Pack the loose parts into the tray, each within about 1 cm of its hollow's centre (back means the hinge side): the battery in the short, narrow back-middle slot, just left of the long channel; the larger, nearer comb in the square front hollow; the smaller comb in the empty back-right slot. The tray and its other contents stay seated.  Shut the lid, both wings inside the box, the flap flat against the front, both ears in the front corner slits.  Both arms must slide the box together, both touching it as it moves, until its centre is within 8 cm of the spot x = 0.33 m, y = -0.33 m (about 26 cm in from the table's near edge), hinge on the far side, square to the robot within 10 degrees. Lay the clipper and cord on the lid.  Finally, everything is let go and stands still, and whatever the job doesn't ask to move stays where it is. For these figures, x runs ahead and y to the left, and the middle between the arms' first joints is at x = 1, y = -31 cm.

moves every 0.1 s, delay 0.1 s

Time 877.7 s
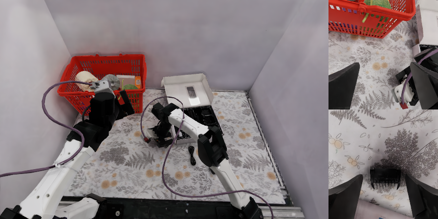C552 R499711356465590473444503582072 L454639366499539592595473512085

R499500507503502501500
R499500507502502501500
R500500506
R501499505
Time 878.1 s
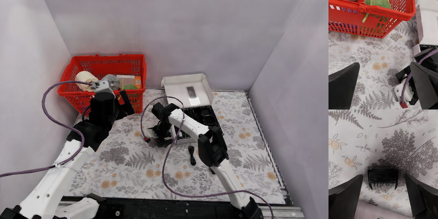C552 R498711357464590475445500583072 L454639366499539592595473512085

R501499502
hold
hold
hold
R500499500501500500460
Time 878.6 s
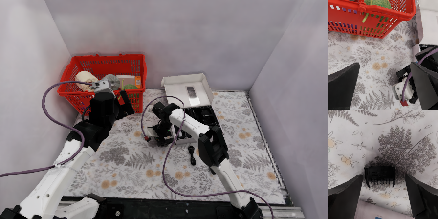C552 R499711358463590476445500584072 L454639366499539592595473512085

R499499500501500500460
R499499499501500500460
R500499499500499500460
R500499499500500500460
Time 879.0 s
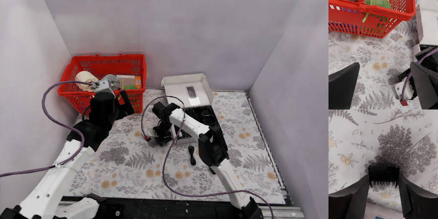C552 R499711358464590476446500584047 L454639366499539592595473512085

R501499500500500500460
R500489500
R500479500
R501466501501512497490
R501455502502525494490
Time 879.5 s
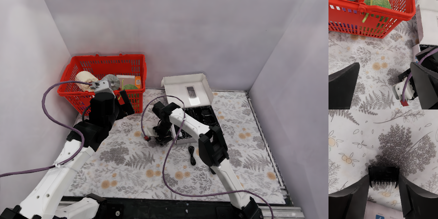C552 R499708359463590478447499585047 L454639366499539592595473512085

R509447504502537493490
R515435507503543493490
R523427515504547496490
R530425522505549499490
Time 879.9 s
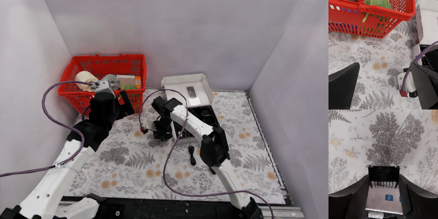C552 R501697361466594491480501598047 L454639366499539592595473512085

R541438526504550500490
R552450531503551500490
R555461536503550501490
R554467538504548503490
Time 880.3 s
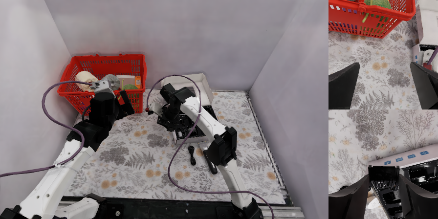C552 R514683369468594510527499596047 L454639366499539592595473512085

R552473538505545504490
R551477540506543505490
R550484541507540505490
R550489543507538505490
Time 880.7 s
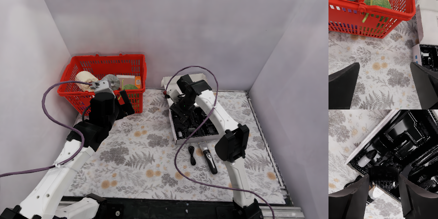C552 R530679380474594523565499576047 L454639366499539592595473512085

R549495543508535504490
R548496544508533504490
R548503544508531504490
R548508545508529504490
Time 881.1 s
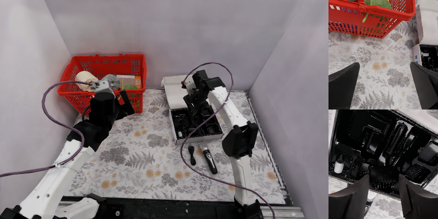C552 R546680390481592534586499550047 L454639366499539592595473512085

R547517546508527503490
R546527546506525502490
R536539539504521502490
R528545533503518502490
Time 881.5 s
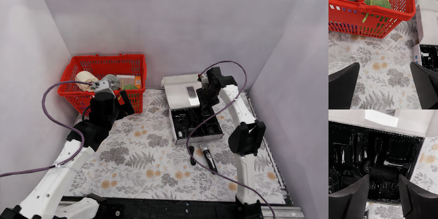C552 R561683401489590543596499527047 L454639366499539592595473512085

R515533524503512501490
R506517519505507501490
R501508517505504500490
R501506513504502500490
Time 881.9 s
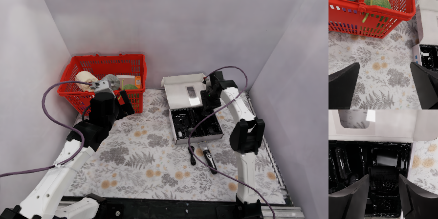C552 R564690404491590544598501518047 L454639366499539592595473512085

R502506511503502499490
R502506510503501499490
R502506508
R501506506
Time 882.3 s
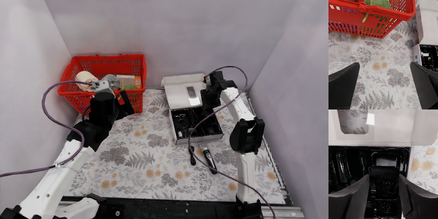C552 R564690406492588546599500517047 L454639366499539592595473512085

R501506502
R501505500
R501502499
hold
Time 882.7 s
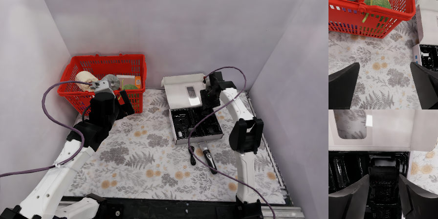C552 R565692407492588547599500517047 L454639366499539592595473512085

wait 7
R500498499
hold
hold
hold
hold
hold
R502502499499501500490
R503506499
R503509499498501500490
R502511499497501500490
R501508502
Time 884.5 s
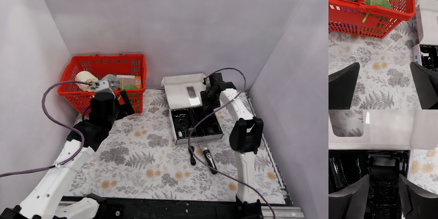C552 R566694406493589545599500516047 L454639366499539592595473512085

R499509502
R499508502
R499507502
R499507502499500500514
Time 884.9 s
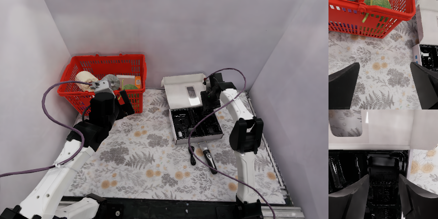C552 R566694406493589544599500516047 L454639366499539592595473512085

R499507502499500500513
R499507502499500500512
R499506502
R499502502
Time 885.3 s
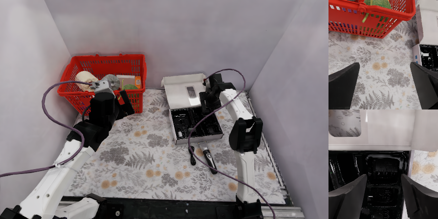C552 R566697406493590543599500516058 L454639366499539592595473512085

R499497502
R499495502
R499483503504500501500
R499471504507500501500
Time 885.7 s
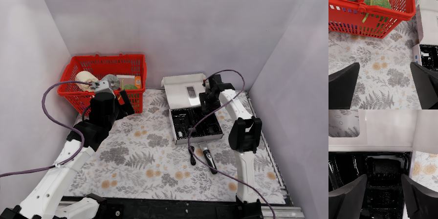C552 R566697406493590542599500516058 L454639366499539592595473512085

R500452511513501504500 L519504504500507502494
R501434517519501506500 L537507508499514503494
R504422541529502510495 L560517512499522505472
R507413563538503513495 L576525516500529507476
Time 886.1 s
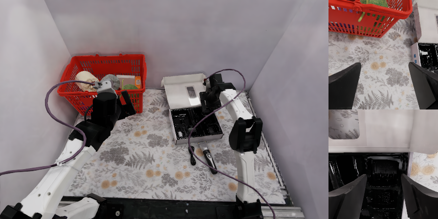C552 R567693408493588548599500515057 L461642367506541591596474505073

R508425584545502515494 L581527517502532508460
R508443592546501515500 L581529517503533508475
R504472585540499513500 L581532516505534509460
R500496578534498511500 L582533516506535509475
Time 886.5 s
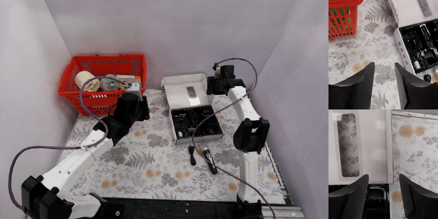C552 R572676432487560579599506511052 L485652372530544585595481476027

R495505553523497508500 L582532515508536508473
R492498532516496505500 L582529515509536507489
R492480517512497504500 L583524515511535505500
R493470511511497503500 L586517516513534503500
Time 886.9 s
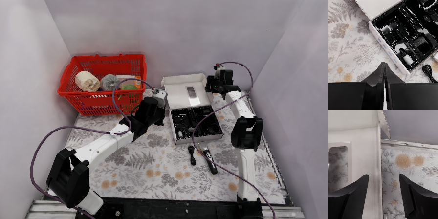C552 R573684443484550585599510513052 L507670376551549570584489447000

R494475507509497502500 L587514516514532501500
R495478506507497502500 L586516516514531501500
R496480504506498501500 L575518514513526500500
R498484502504499501500 L566520511512523499500
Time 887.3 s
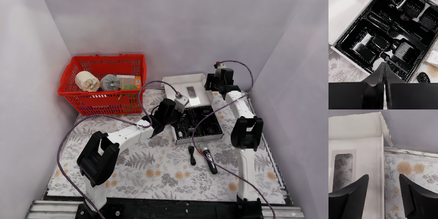C552 R572681445482545587598510515052 L531681380568547556566495425000

R499487500 L544508506510516498500
R500489499 L528494504508511497500
R500491499 L517483502508506497500
R500492498 L514478503507505496500
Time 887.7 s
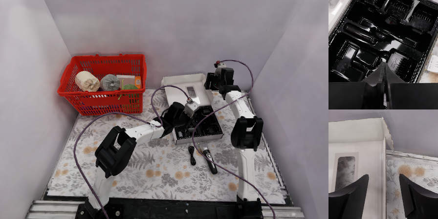C552 R571680446481543588598511516052 L540688381573547550558497418000

R500492498 L513480502506504497500
R501492498 L511482502505503497500
R501495498 L509485502505503497500
L506493499503502499500
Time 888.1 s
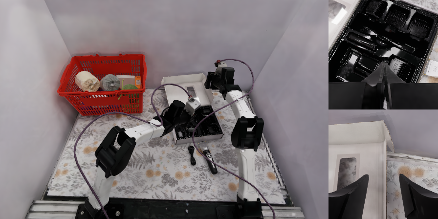C552 R571677445481542589598511516052 L542683382575542551556500417000

R500505499 L503499498
R501509499 L501501498
R500510499
R500510499
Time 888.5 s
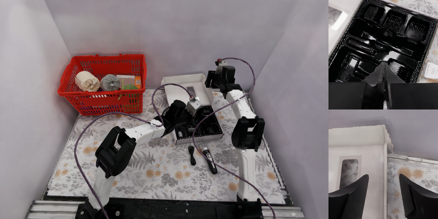C552 R571676445481541589598510516052 L543683381576541550555501416000

R500510499
R500509499
R500507500
R500505500
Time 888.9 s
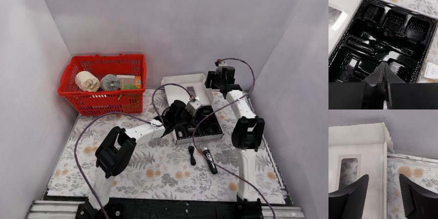C552 R571677445481542589598511516052 L543683381576541550555501416000

R500505500
R500504500
R500505500
R500505500
R500504500
R500504500
R500504500
R500504500
R500504500
R500514500 L509514506495500507500
R500524500498500499500 L519527511490500514500
R499530501 L523534513488500518500
R498526503 L518546506485500521500
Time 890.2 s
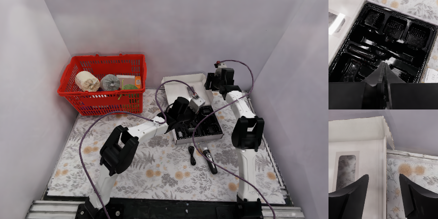C552 R571683444481545587598511515052 L550682387575545549554501416000

R498518505503500500495 L502550494486500519500
R498516505503500500495 L493543492489499515500
R499511505503500500488 L487535491492499511500
R499505506504500500491 L491526495495499508500
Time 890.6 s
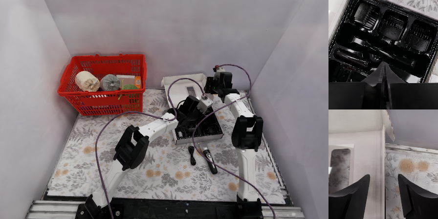C552 R571688444481546587598511515045 L552692386568559543554499416000

R500502506503500500494 L492526496496500506500
R499503505 L492528496497500505500
R499503504 L493526497497500504500
R499503504 L494525496498500504500
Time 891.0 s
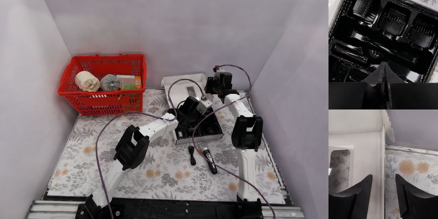C552 R571688444481545587598511515039 L551694385567561543554499416000

R500503504 L496520497498500503500
R500503503 L496518498499500503500
R500502502 L496516498499500503500
L496516498499500503500
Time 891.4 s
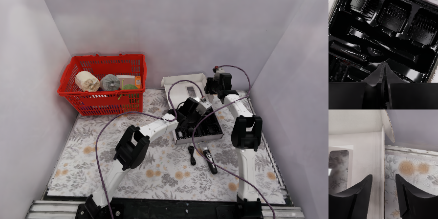C552 R571689445481544588598511516039 L551695385567561543554499416000

R500497501 L497515498
R500497501 L498511499
R500497500 L499508500
R500498500 L498508500
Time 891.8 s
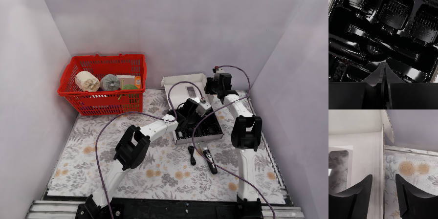C552 R571689445481544588598511516039 L550697385566562543554500416000

R500497500 L498508499
R500498500 L498507498
R501498500 L498507497
R501498500 L498507497
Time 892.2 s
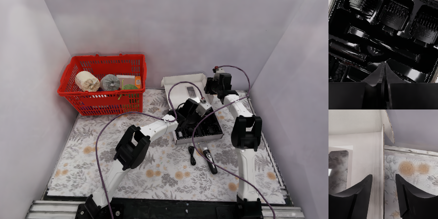C552 R571689445481544588598511516039 L551697385566561543554500416000

R500498500 L498507498
R500498500 L498507498
R500498500 L498507498
R501498500 L498506498
R500498500 L498506498
R500498500 L498506498
L498506498
L498506498
L498506498
L498506498
L498506498
R500498500501500500461 L498506498
R500498500501500500461 L498506498
R500498500501500500476 L499506497
L498506497
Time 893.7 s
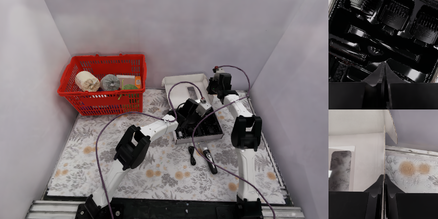C552 R571689445481544588598511515002 L551697385566561543554500416000

L498506497
L497506498
R501491498506500500499 L498506498
R501483496511500501499 L498506498
R502475492519500502499 L498506497
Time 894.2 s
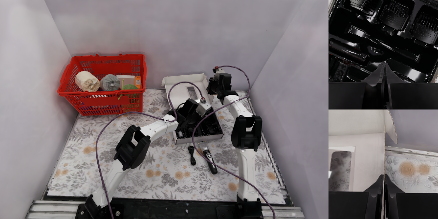C552 R571688445481540590598511516002 L551697385566561543554500416000

R502470488524500504499 L498505497
R502467483529500505499 L498506498
R502465481532499506499 L498505498
R501466478533498507499 L497506498
